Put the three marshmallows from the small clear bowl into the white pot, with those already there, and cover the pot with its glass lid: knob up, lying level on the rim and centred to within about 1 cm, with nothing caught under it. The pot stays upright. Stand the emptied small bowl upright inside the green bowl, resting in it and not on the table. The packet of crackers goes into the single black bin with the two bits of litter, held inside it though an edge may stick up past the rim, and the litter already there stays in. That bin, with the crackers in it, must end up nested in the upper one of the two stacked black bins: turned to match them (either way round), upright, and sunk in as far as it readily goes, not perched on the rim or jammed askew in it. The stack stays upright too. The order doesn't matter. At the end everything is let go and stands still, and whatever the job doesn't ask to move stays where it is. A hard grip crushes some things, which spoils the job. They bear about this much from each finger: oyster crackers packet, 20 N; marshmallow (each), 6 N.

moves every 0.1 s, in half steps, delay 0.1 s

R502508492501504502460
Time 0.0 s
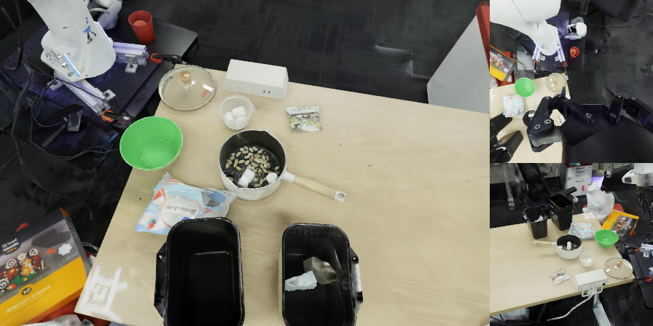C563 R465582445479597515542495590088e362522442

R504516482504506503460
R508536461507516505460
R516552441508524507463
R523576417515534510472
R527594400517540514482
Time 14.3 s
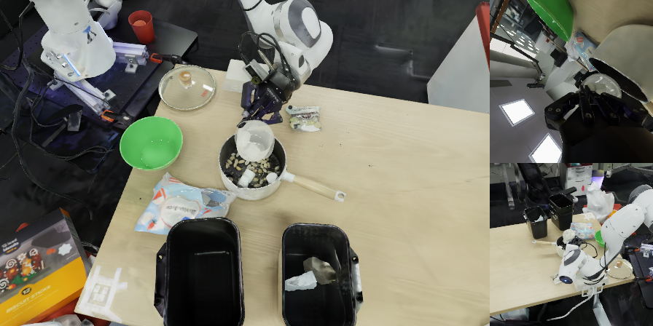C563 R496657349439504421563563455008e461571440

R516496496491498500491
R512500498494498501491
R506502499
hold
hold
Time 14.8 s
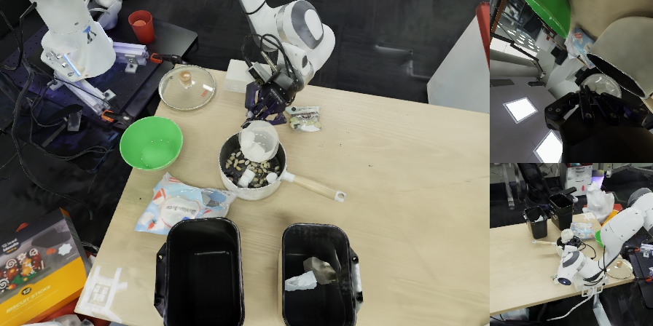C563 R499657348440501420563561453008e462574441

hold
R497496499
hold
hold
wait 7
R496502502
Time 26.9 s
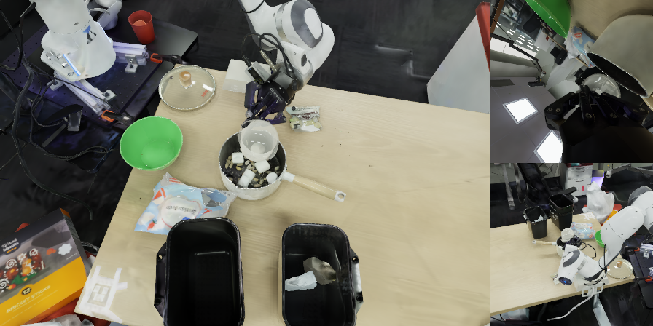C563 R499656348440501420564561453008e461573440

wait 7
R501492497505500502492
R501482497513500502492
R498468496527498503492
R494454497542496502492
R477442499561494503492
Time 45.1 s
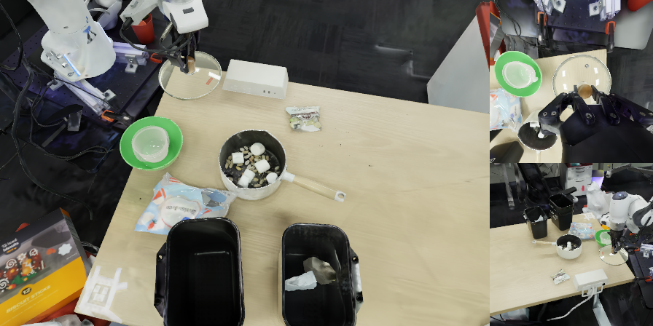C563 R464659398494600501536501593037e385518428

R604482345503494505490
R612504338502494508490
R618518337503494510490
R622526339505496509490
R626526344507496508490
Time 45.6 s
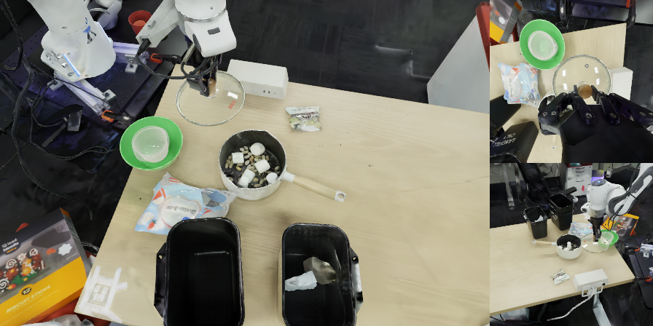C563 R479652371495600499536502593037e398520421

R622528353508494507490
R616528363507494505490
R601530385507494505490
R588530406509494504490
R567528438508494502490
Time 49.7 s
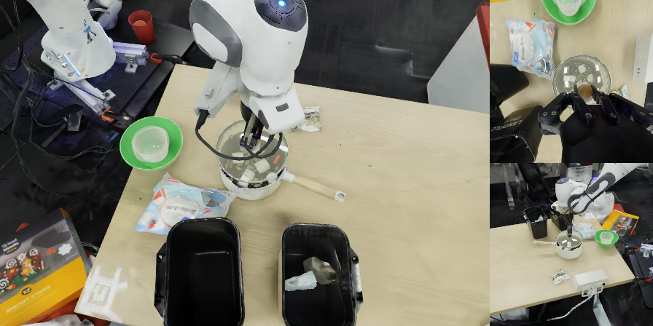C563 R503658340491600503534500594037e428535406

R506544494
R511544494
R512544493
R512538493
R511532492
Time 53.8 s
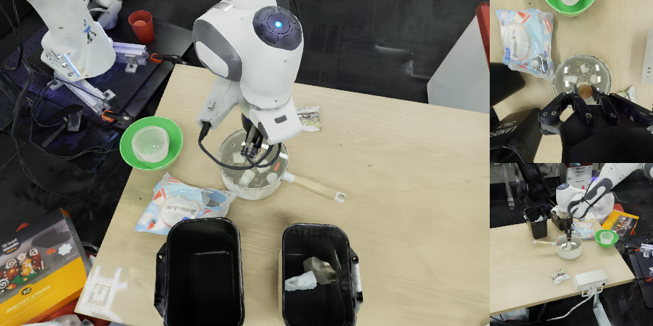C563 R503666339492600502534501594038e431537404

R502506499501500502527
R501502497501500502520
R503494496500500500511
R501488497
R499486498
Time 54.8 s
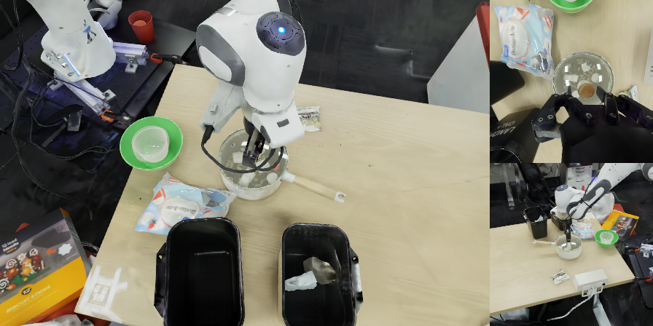C563 R504668338492600502534501594065e433539403

R494494506
R494486506
R495480503
R501464511500498500500
R510452518500496500500
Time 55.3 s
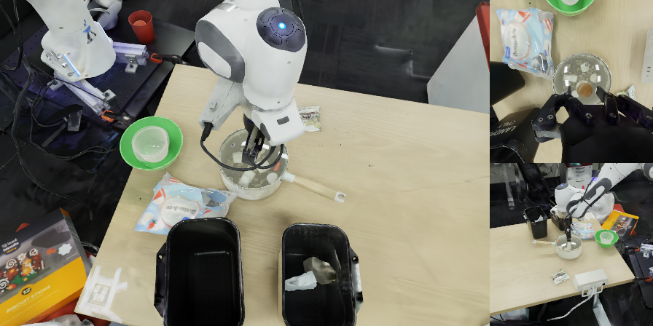C563 R504665339492600502534501594065e431538404

R529442541499490498500
R547438561498484496500
R571452587498476496500
R587466605497470495500
R597492613495468496524
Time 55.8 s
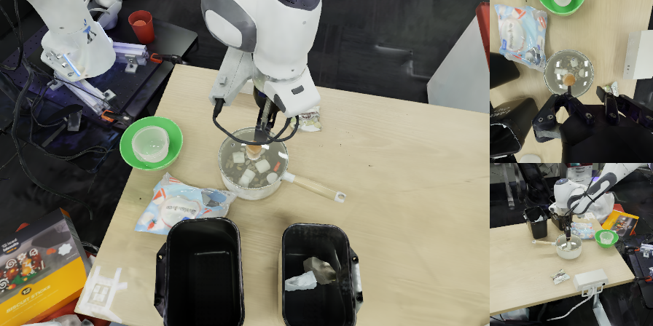C563 R512655349495600503527498596065e429534408

R599512614495466496524
R602536606493466495521
R603556596493468495511
R595580573493472495500
R585598556493476495500
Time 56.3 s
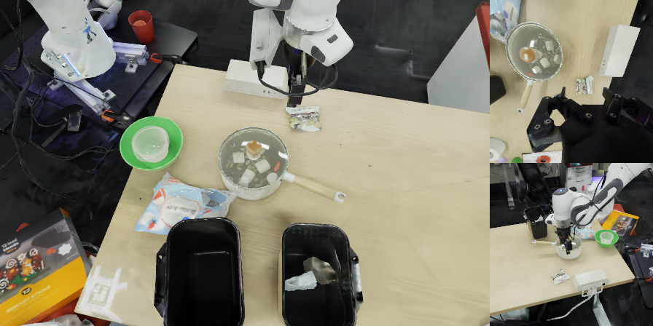C563 R528656374498600504507497600088e432535414

R566604528493484495500
R550602509492488498500
R537584493492492498500
R530566488492494498500
R526542486494496497500
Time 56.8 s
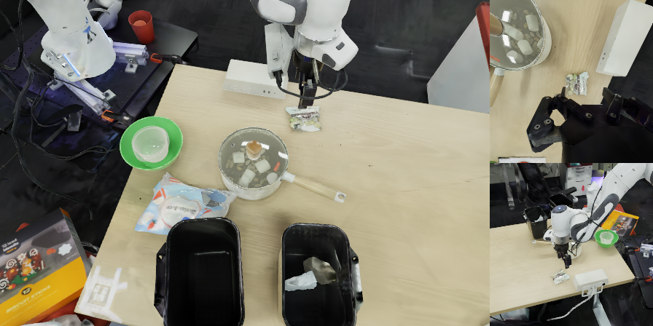C563 R535671381499600503499497600088e440542414

R523526487494498497500
R521516488495498498500
R521514488495498498500
R519514489495498498500
R518516490495498498500
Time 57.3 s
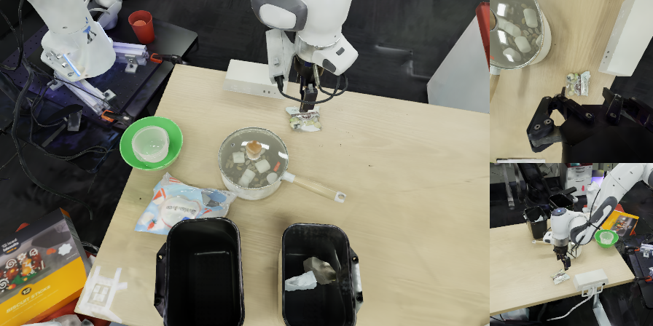C563 R536673381499600502499498600088e442544413

R516516491
R512514493
R508508498
R504502500
hold
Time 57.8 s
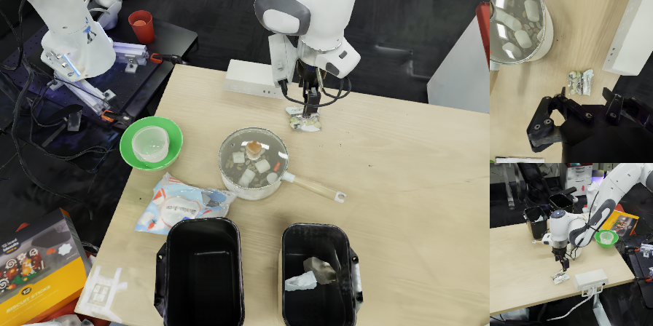C563 R538675380500600500497500600088e444546413

R498496501
R497496499
R495496498
R495496498
R496496500
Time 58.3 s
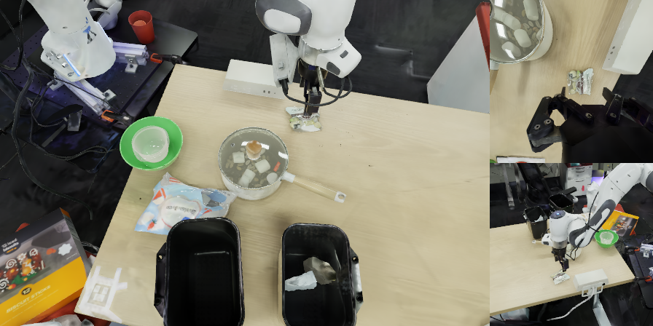C563 R539675380500600500498500600088e444546413

R496496500
R496496500
R496496502
R496496502
R496498502
R496498502
R496498500
R494500501
R494500501
R495500503
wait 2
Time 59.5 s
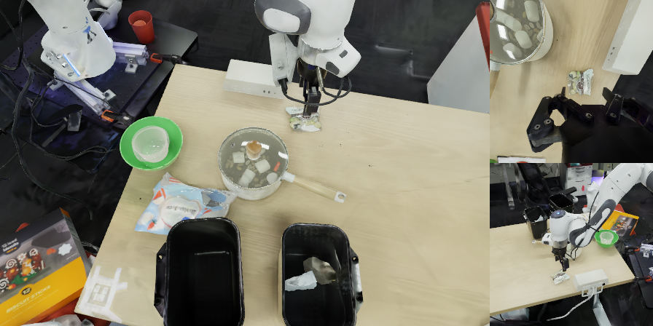C563 R538675380500600500498500600088e444545413

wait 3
R502508499
R502516499
R502536499
R504554498
R508574498
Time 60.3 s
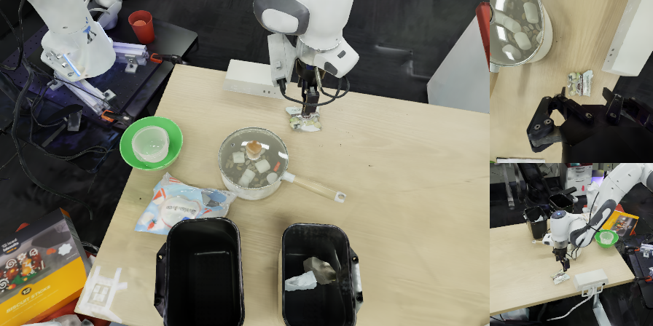C563 R537676380500600500498500600088e444545413

R510586497
R512588498
R515586499
R517572498
R521562497
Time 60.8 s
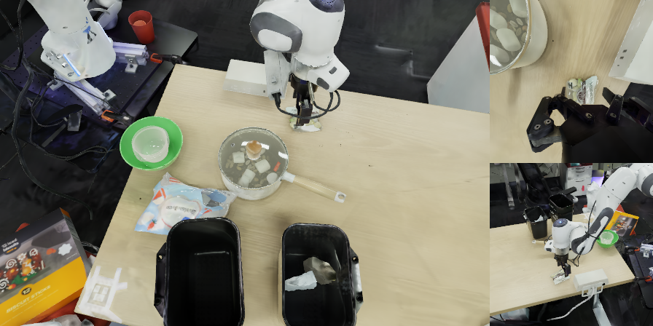C563 R535688380499600500498500600088e448551412

R524546498
R526534497
R524524498
R524518498
R522516499
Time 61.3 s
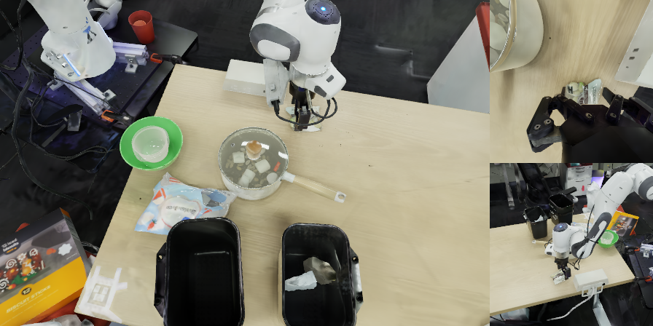C563 R535694380499600499498501600088e450554411

R522516499
R521516500
R518516499
R512512498
R508508498
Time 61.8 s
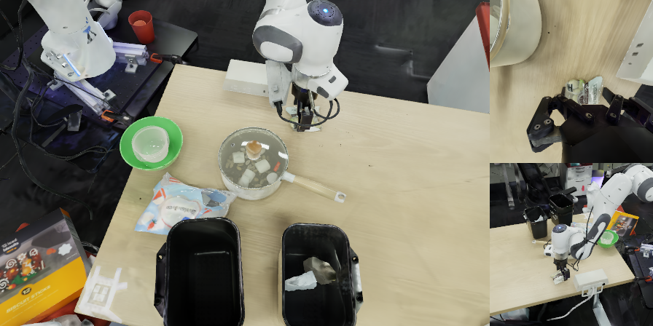C563 R537695380500600499498501600088e451556411

R504502498
hold
R498496501
R496496502
R496496502
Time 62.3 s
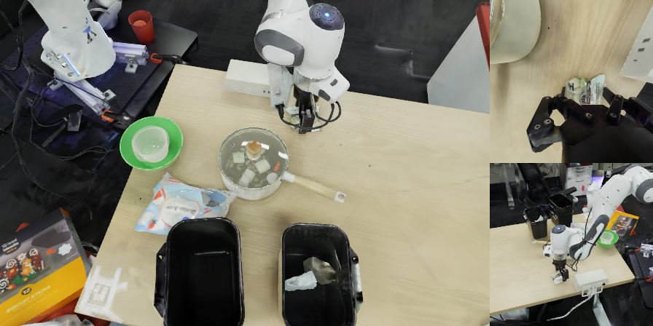C563 R539696379500600500498500600088e452557410

R496496502
R496496502
R496496502
R496496502
R496496502
R496496502
R496496502
R496496502
R495496503
R495498503
R495498503
R495500503
hold
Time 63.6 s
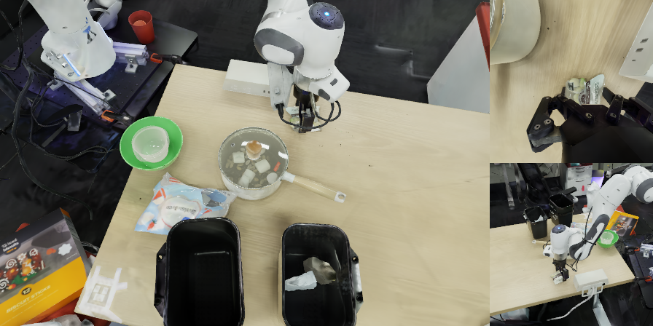C563 R538696380500600500498500600088e452557410

R498500501500498500488
R500500500500498500488
R500500500500498500490
hold
hold
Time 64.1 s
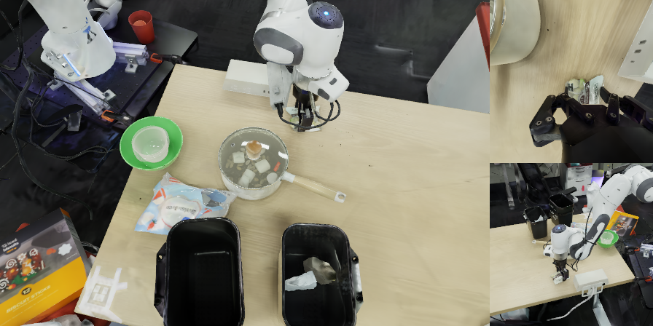C563 R538696380500600500498500600076e451556410

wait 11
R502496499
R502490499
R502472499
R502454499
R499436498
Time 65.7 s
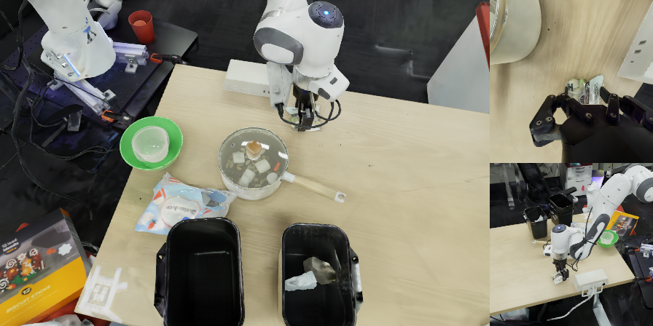C563 R538695380500600500498500600076e451556411

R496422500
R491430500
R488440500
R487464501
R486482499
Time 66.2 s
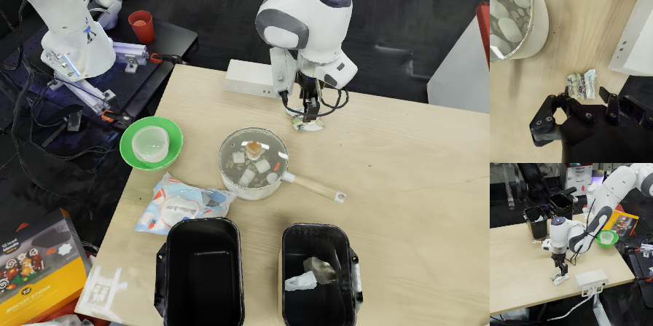C563 R540684380501600500497500600076e448551412

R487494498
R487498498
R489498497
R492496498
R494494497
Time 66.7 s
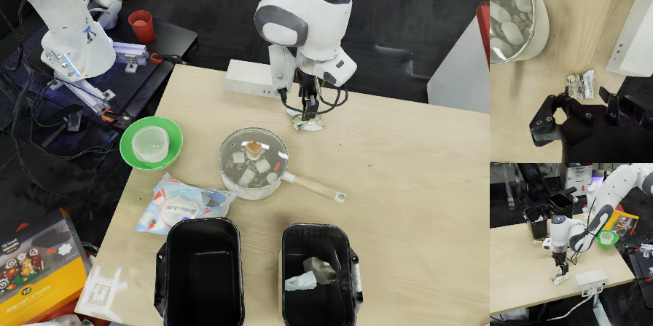C563 R539683380501600500497500600076e447549412

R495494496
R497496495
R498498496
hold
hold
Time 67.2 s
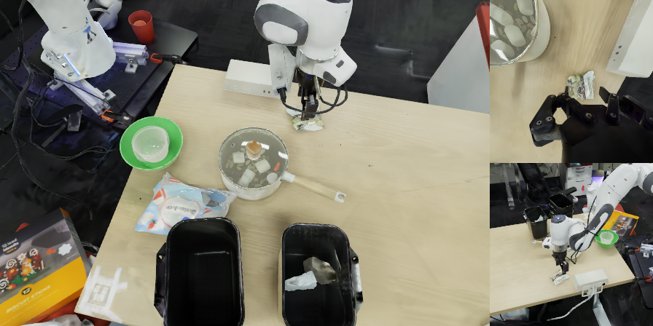C563 R538682380500600501498499600076e446549412

hold
R502506499498496501512
R504512500498492501512
R508528498500484500510
R512544500500478500500
R513560499500480500500
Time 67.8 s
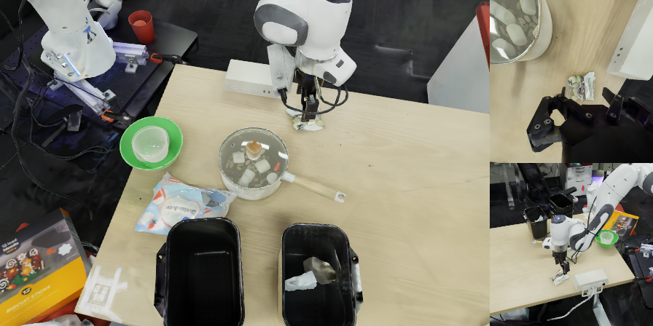C563 R538682380499600500494500600088e447549412

R518574499501484497500
R523572496500490496500
R528568496500494496500
R529552495500496496500
R531540494
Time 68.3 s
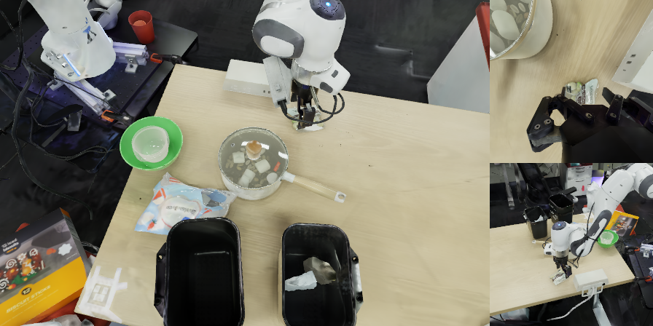C563 R536691380498600500486500599088e449553411

R531528494501498493500
R529520495501498493500
R528516496
R526514497
R526514497
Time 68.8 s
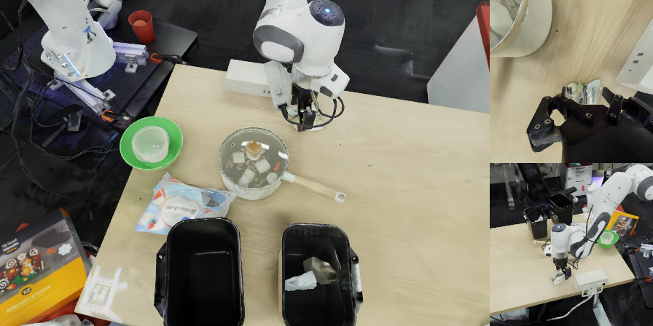C563 R537694380498600500486500599088e451555410

R521514497
R514514497
R510508497
R504504500
hold
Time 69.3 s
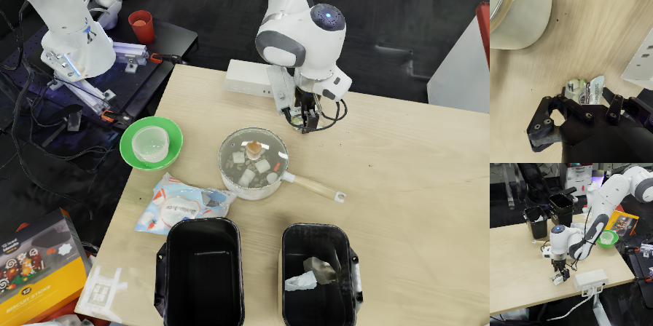C563 R540696379500600500485500599088e452558409

R498496501
R498496501
R496496500
R496496500
R496496500
R496496500
R496496500
R496496500
R496496500
R496496500
R496496500
R496496500
R496498500
R494498501
R494500501
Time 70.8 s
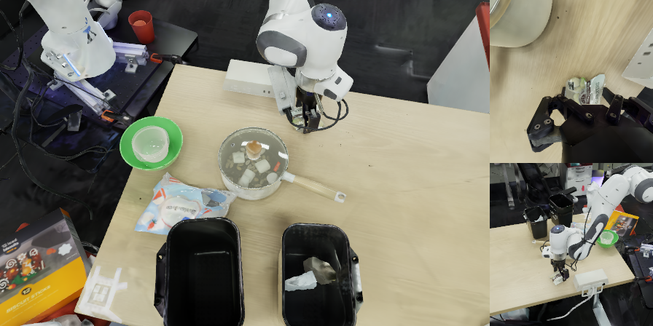C563 R540696379501600500485500599088e452558409

R496500500
hold
hold
hold
R500500500498500501488
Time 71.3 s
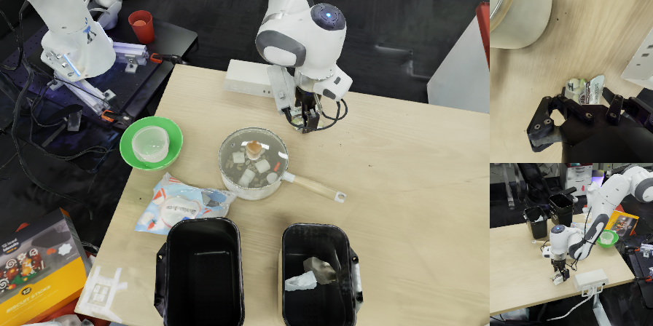C563 R540696380501600500485500599088e452558409

R500500500498500501488
R500500500498502501491
hold
hold
hold
hold
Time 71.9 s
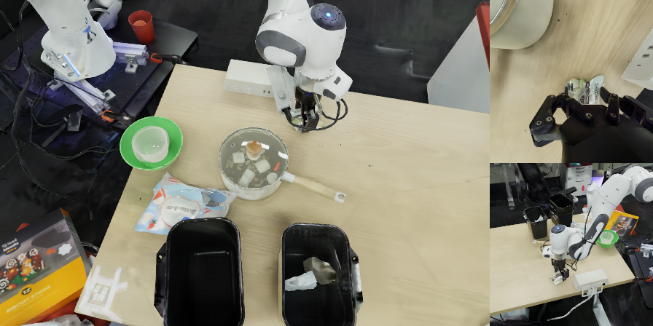C563 R540696379500600500485500599076e452557409

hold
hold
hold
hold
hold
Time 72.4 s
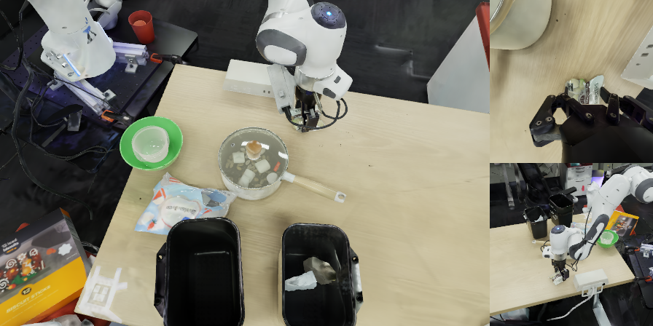C563 R540696380500600499486501599076e452557409

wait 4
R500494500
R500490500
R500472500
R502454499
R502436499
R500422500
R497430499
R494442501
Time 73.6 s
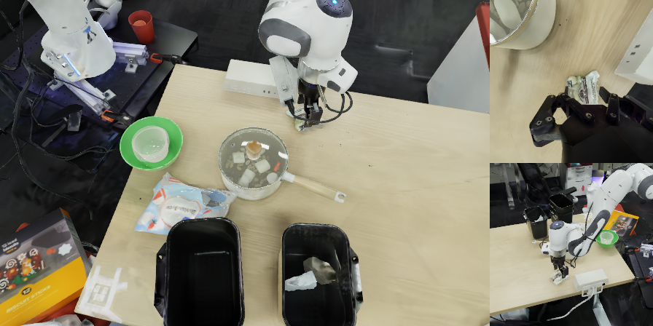C563 R540689379500600500486500599076e450554410

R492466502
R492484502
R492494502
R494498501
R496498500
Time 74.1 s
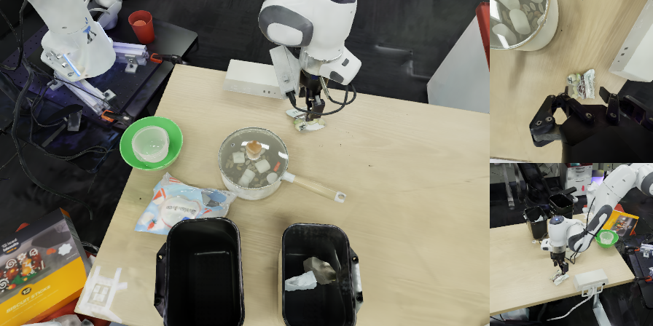C563 R540682380500600500486500599076e447550411

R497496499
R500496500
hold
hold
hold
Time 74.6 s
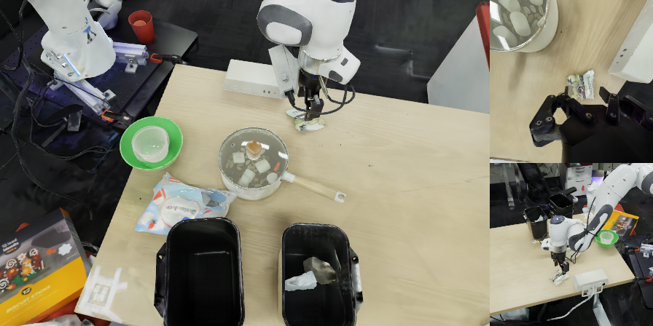C563 R539682380499600500486500599076e447550411

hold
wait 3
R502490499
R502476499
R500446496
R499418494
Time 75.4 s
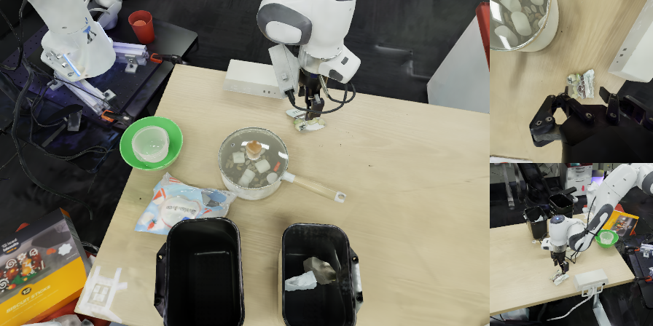C563 R540681379501600499486501599076e446549411

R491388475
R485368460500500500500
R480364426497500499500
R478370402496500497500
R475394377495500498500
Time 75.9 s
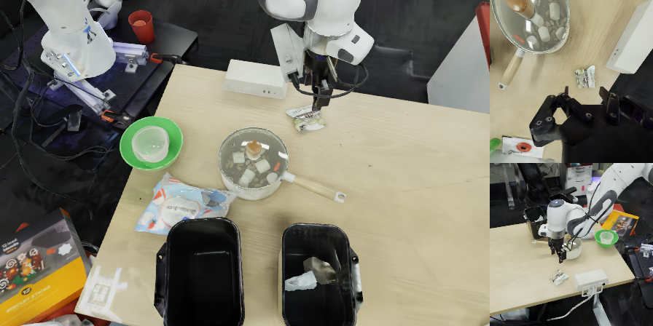C563 R540661372503600497488503599076e439541411

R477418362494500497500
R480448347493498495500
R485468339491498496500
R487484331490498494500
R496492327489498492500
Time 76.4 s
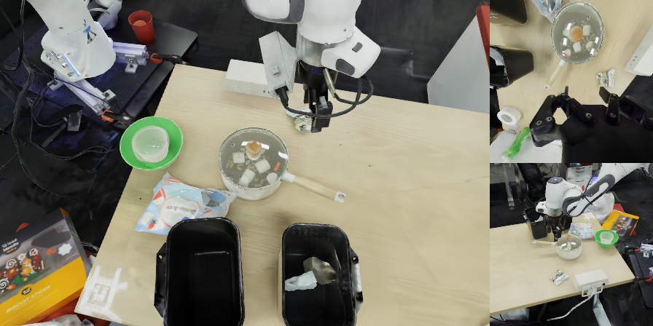C563 R535646348507599491492509599076e432537407

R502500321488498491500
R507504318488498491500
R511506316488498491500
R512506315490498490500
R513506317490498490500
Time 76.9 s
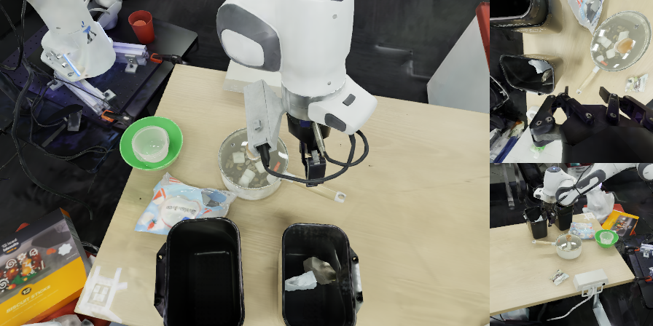C563 R528643312512598482496518598076e433543396

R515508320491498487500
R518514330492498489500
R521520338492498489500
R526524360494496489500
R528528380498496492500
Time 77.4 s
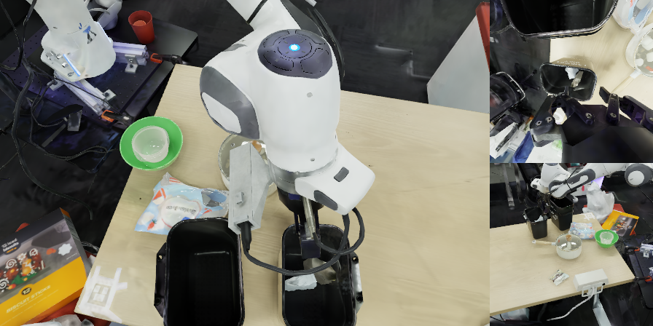C563 R525642281517595474501526597076e434554384

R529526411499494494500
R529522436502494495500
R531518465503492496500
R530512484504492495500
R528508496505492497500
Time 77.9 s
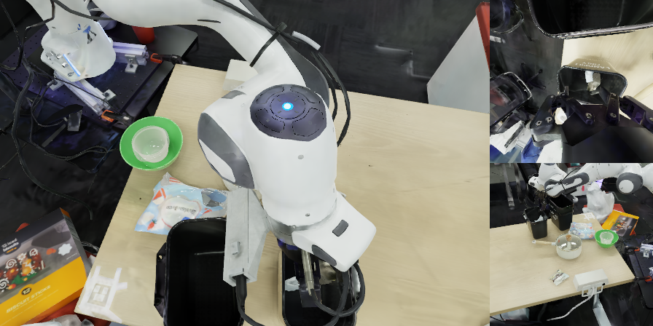C563 R525645266518594471503529596076e436566376

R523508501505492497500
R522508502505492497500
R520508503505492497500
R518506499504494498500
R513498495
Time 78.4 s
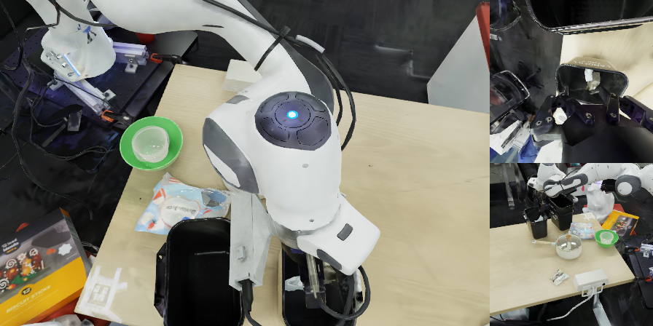C563 R526647267519594473501528596076e437569375

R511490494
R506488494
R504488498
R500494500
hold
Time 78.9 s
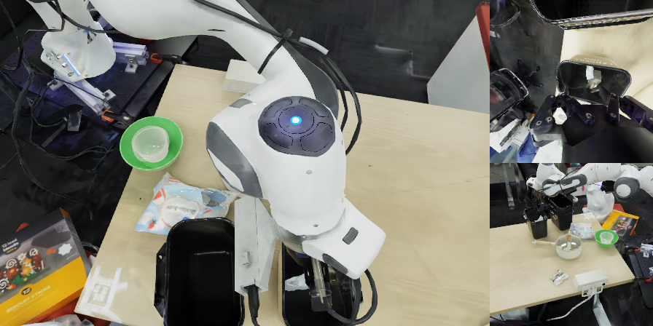C563 R528646266520594474499527596076e437572374

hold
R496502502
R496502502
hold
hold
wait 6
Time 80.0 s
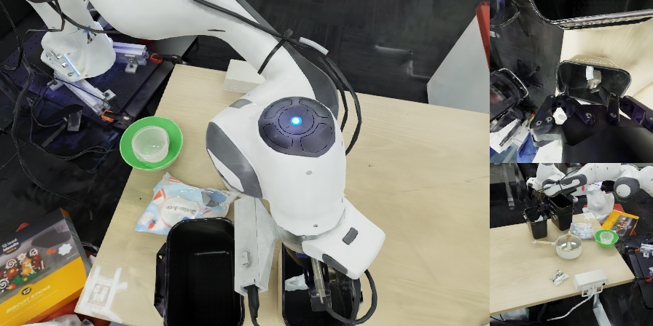C563 R528647266520594474499527596076e437572374

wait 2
R501498515500500500512
R503498530501498502512
R508498564504496503509
R512496596505496504500
R513496636507494508500
